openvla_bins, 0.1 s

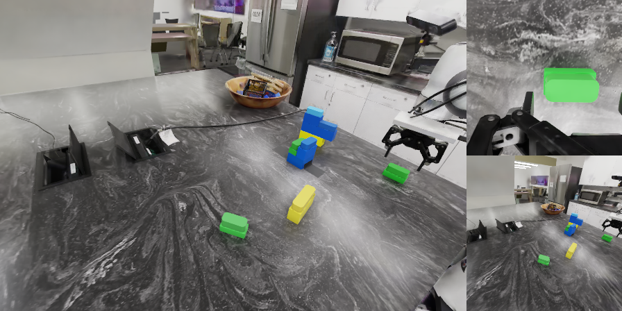R 532 24 710, -4 82 58, -67 -45 59, 87. Camera 464, 4 -82 -57

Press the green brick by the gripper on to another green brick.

128 132 131 128 128 128 255
